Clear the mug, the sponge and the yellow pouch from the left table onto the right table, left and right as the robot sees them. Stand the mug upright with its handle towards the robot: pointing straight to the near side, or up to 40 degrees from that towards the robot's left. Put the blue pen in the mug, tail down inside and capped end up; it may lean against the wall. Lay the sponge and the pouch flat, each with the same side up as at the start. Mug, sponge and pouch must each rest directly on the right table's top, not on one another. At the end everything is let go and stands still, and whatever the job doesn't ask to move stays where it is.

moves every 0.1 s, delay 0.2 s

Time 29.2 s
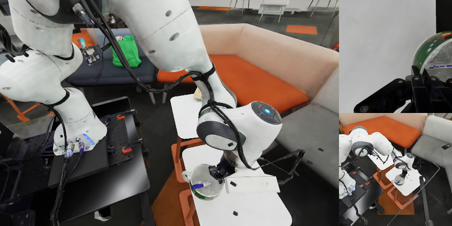C544 R537648307489599498401489492006e463503338

R531521475501477497495
R530526485501486496495
R528528491500492496495
R528524497500496495495
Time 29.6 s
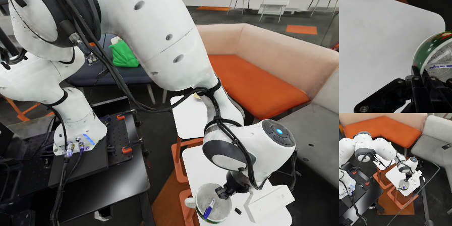C544 R538653297489599498408489462006e465509331

R529520498499497494495
R530514498499498493495
R529510498499498493495
R528506498498498493495
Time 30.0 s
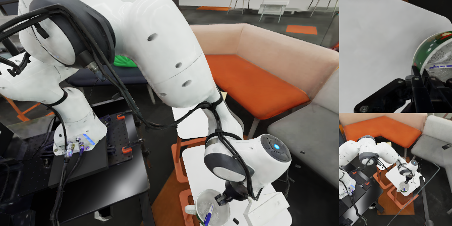C544 R538662296487599499410487459006e468516329

R528504498498498493495
R527503498498498493495
R527501498499499493495
R527500498499499493495
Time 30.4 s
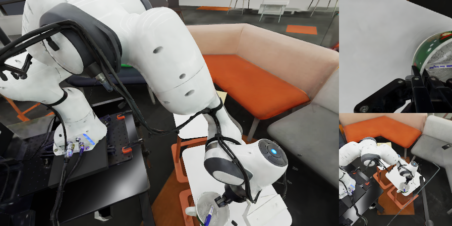C544 R539667296487599498410487458006e469519329

R527499498499499493495
R527498498498499493495
R526498499499499494495
R525498499499499494495
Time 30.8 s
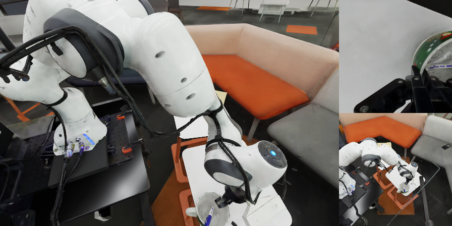C544 R539668295487599498410487458006e470521328

R525498499499499494495
R524498499499499494495
R524498499499499494495
R521498500499499494495
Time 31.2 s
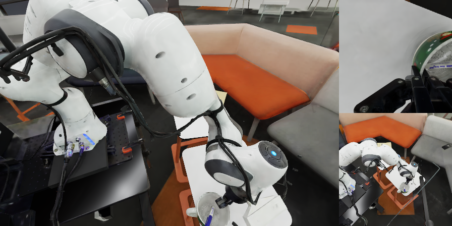C544 R540668295487599498410488458006e470521328

R515498500499499496495
R508498500
R502498499
hold
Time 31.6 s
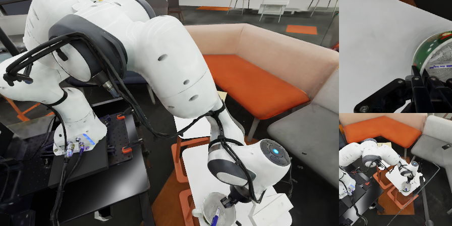C544 R545668295492600497410492457006e471522328

R498498499
R498498500
R498499501
R499499501
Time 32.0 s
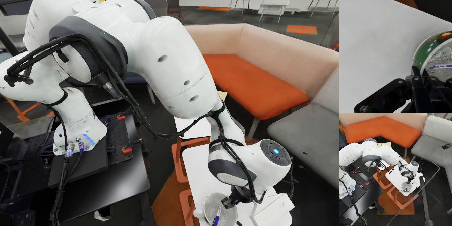C544 R546668295493600497410492457006e471523328

R499499501
R499499501
R498499501
R498499501
R498498501500500500540
R498498501500500500540
R498498501500500500540
R497499501500501500540
R496493502500501501540
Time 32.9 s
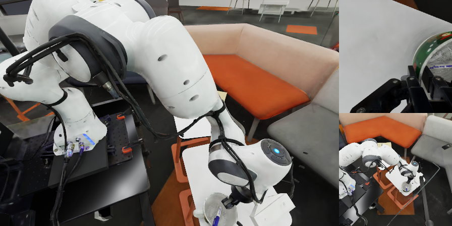C544 R546667295493600497410492457021e470522328

R497485502500501501540
R498467502500500500540
R498451504500501501534
R499448516501513501525
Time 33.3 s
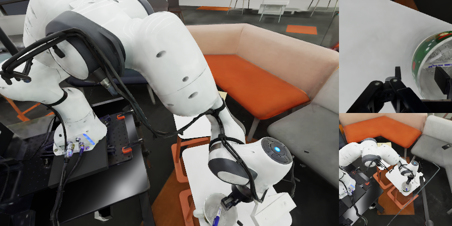C544 R546665295493600496410493457058e470520329

R500452527501525501515
R501469538501536501506
R503484545501541501500
R504496546500544501500
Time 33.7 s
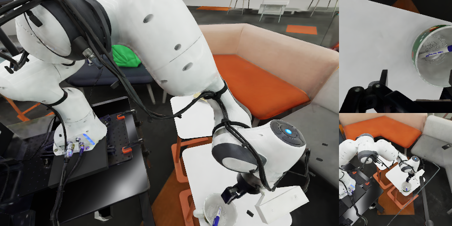C544 R549651297495600497405494470088e467512332

R505501544500545501500
R506502542500546500500
R508500540499546499500
R510499539499546499500
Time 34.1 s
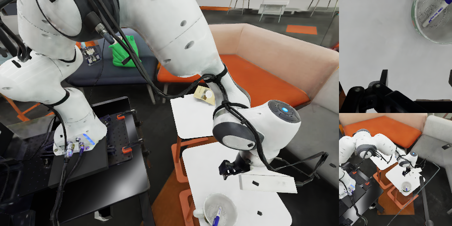C544 R551648312495600500401495513088e468508339

R512499538498546498500
R513499538498546498500
R513500538498546497500
R513501538498546497500
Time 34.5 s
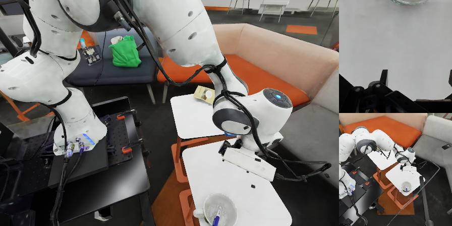C544 R554648325495600501418495557088e469508348

R513502537498546497500
R513503537498545498500e504505529
R514505536498545498500e505507529
R515507536498545498500
